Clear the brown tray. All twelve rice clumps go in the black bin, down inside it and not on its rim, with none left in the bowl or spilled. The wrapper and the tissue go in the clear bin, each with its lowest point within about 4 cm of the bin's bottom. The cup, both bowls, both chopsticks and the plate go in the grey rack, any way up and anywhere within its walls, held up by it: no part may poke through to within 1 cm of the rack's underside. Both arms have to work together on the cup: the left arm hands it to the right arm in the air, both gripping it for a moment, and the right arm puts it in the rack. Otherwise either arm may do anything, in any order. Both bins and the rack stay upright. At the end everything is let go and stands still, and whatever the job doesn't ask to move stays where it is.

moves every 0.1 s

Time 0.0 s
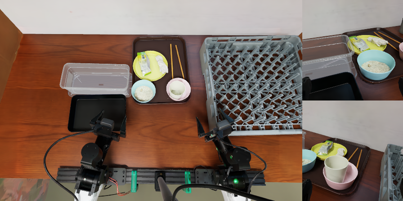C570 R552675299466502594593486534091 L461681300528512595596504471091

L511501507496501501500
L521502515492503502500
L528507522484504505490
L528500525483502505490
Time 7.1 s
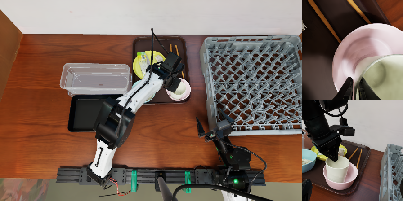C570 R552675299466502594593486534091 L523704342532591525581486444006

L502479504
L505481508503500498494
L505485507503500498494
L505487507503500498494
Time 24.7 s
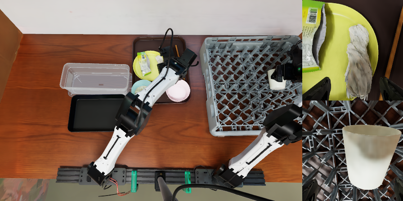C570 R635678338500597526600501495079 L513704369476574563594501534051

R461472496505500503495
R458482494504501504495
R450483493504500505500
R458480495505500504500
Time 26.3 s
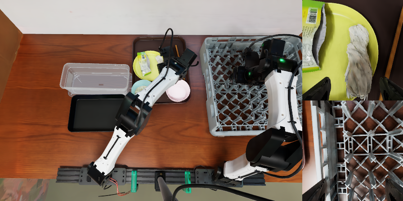C570 R586678337491593535599510498060 L513704369476574563594501534051

R464498491503502504495 L498505505499501500500
R463501492504502504495 L497509509
R457503490503502504500 L495514513498502499500
R467500490503502503500 L495511512
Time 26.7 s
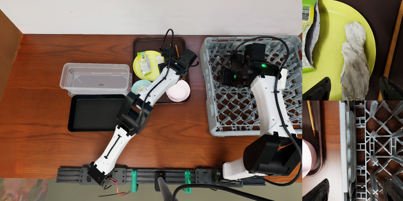C570 R574682337488592537599514499055 L515708370478575562595502532051

R470502490503503503495 L491511514498502499500
R468505491503503503495 L489510517
R462508490502502503500 L489512518499502499500
R471505490502502502500 L490510515
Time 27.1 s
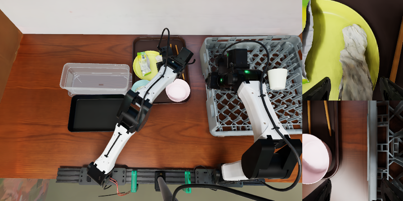C570 R562686336485591539599517500051 L513712374479576561595502530051

R475508491502503502495 L488510512
R474512492503503502495 L487508511
R469517491503503503500 L484509510
R478512490501503502500 L483512505
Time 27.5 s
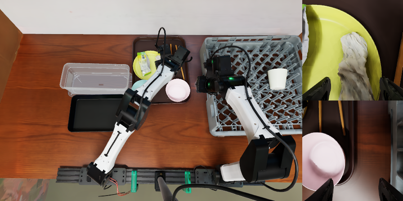C570 R552693335483589541598519501046 L511713378481576562596500529051

R487512491501503501500 L481515503497499501500
R493513495502503501500 L482515504
R493517493 L481515504
R496511492 L483513502
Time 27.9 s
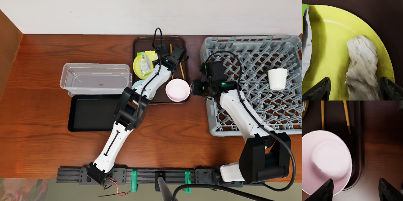C570 R548698335482588543598520499046 L508716379481576562595500530051

R498506493 L487511500
R500502495 L491508499
R500501495 L492507499
R500501495 L492507499
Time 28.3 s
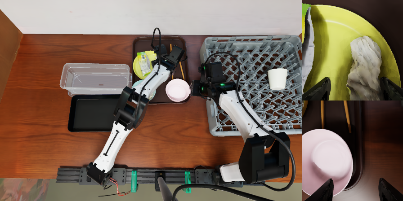C570 R548698335482588543598520498046 L507716380481576562596500530051

R500501495 L492507500
R500500496 L493506502
R501499497 L495504502499500500460
R501497498 L497503501500500500460
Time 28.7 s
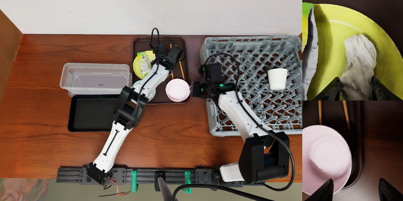C570 R548700334483589542598520498046 L506717380481577561595500530027

R500496499 L500503500500500500470
R500496500 L499503499499500501477
R500496500 L499503499499500501477
R500498500 L499502499499500501477
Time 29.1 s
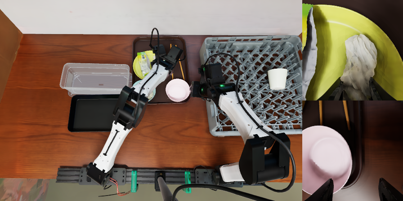C570 R548699334483589543598520498046 L506717380481577561595500530024

L500499501500500500490
L501496504
L501493504501500500490
L502490506
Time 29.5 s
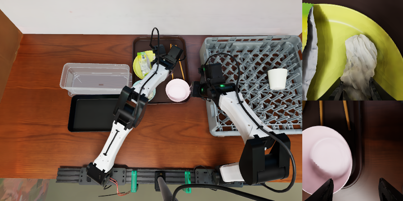C570 R548699334483589543598520498046 L506717380480577561596501530023

L502487506
L502486506503500499490
L502484506
L502481505501500499490
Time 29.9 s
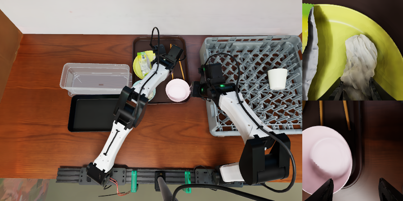C570 R548699334483589543598520498046 L506717380480578560596503529023

L502480505
L503481508503500498490
L503487507503500498490
L502491505
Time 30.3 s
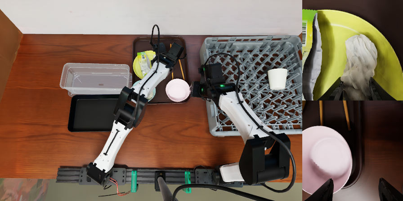C570 R548699334483589543598520498046 L506714380480578559596503529023

L502490505
L502490505
L501491505
L501494503
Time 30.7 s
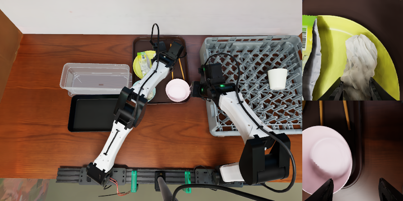C570 R548699334483589543598520498046 L506713381481577561596501529023

L500497501
hold
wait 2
L498485498499497499490
L495471497498494498490
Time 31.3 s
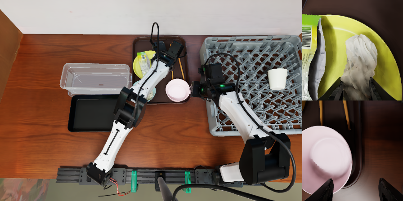C570 R548699334483589543598520498046 L505710380479579558595504530023

L498471502501494496490
L493470502503489493490
L484475495500484492490
L484479496500484491490
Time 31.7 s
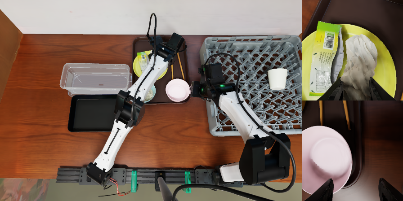C570 R548699334483589543598520498046 L502700378476581554592501538023

L481477496502482489490
L477478492501481488490
L479481491501483490490
L477471490502482489490
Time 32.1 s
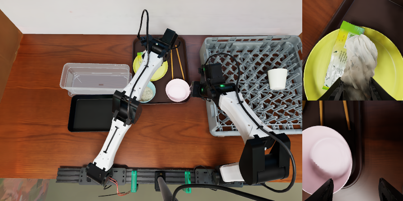C570 R548699334483589543598520498046 L494698376473584547584497554023

L473462485502480488490
L477460488503482488490
L474457490505481487490
L472459488504480487490
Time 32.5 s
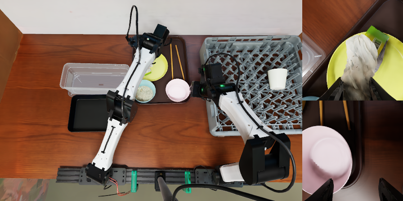C570 R548699334483589543598520498046 L484692372472588539573493568023

L475463487503483489490
L473467485502482489490
L472469484501481489490
L475473483500483490490
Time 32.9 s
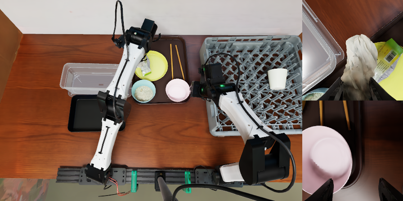C570 R548699334483589543598520498046 L474687367472591530559492580023

L473473486502482489490
L471471485504481488490
L473472483503483490490
L471475482503482490490
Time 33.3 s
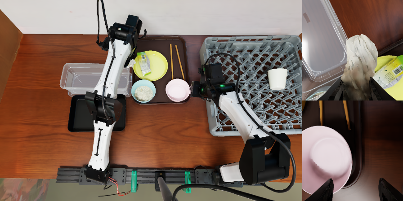C570 R548699334483589543598520498046 L463682363475594524543488589023

L470482480501481490490
L474487481500483490490
L471490482500482490490
L470493480499482490490
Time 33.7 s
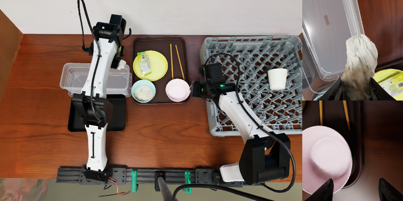C570 R548699334483589543598520498046 L452681358479596517525489596023

L475493482499484491490
L479503484497485492490
L482513484495486492490
R497507503 L490525487493490494490
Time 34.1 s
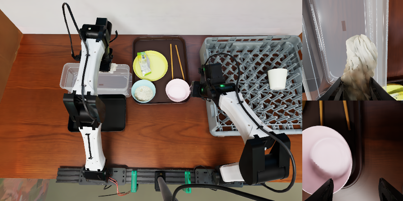C570 R548699334483589543598520498046 L443686354484598507510494599023

R494515507 L496531492493493496490
R492519508 L502530495493496497490
R492529508 L504539495494497498490
R494534509497500499500 L504547495495498499490
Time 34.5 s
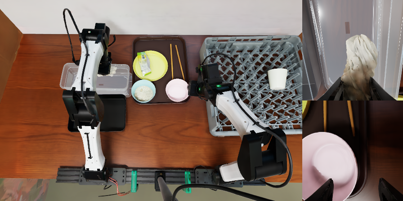C570 R546702337481587546598521500046 L442695354486599503507498600023

R495533508497501499500 L504545493496498499490
R496533508497501499500 L503536492497498499490
R496531508497501499500 L503529493498498500490
R497529507497501499500 L503523493
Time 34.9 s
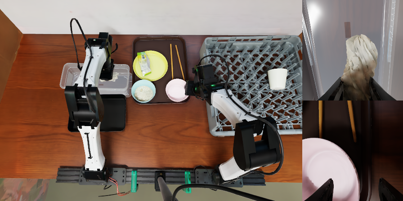C570 R544709340481587545598521501046 L442707354487599502507499600023

R499522503497501499500 L502514493
R500514501497501499500 L502507494
R501511500498501499500 L502504495
R500510500 L502503495
R500511500498501499500 L502503495
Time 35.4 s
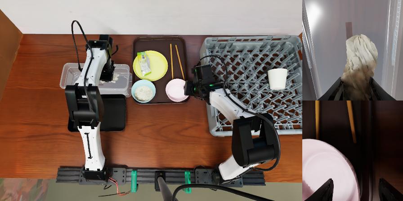C570 R544711341481587545598521500046 L442709353487599501506500600023

R501511500498501499500 L502503495
R501509500498501499460 L501501497
R501505500499501499460 L502499499
R500502501500501499477 L502498500
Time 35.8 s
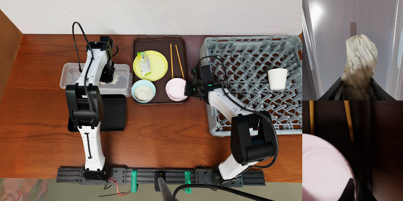C570 R544714341482588544598520499005 L442710352487599499504501600023

R500501500500501499495 L501497500
L501497500
L501497500
L501497501
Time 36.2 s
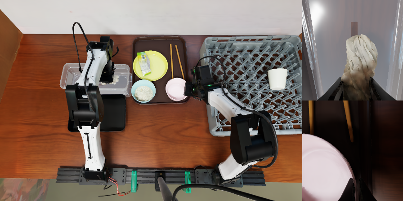C570 R544714341483588544598520499005 L442711352487599499504502600023

R500497502501500501496 L501496501
R499494504 L500496501
R499491505502500501496 L500496501
R499488506 L500496501
R498485506503499501496 L500497501
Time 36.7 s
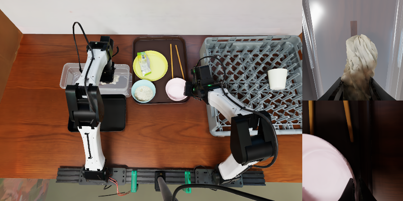C570 R544714341483588544598520499005 L443710352487599500504501600023

R498485507503499501496
R498482506502500501496
R499479505500500500496
R499478506
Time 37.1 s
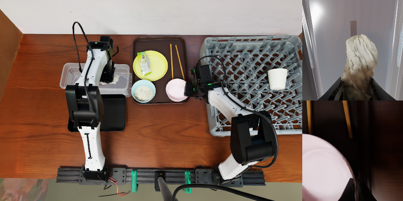C570 R544713340484590541598519498005 L443710352487599500504501600023

R498479509503499501496
R497480510504499501496
R497481509504499502496
R497482509504499502496
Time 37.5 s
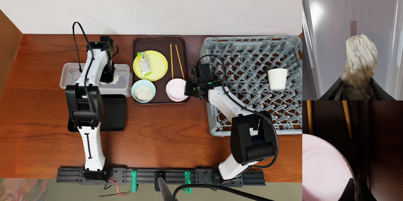C570 R544713340484590540598519498005 L443710352487599500505501600023

R497482509504499502496
R498484508504499501496
R498488505503500501496
R499491502
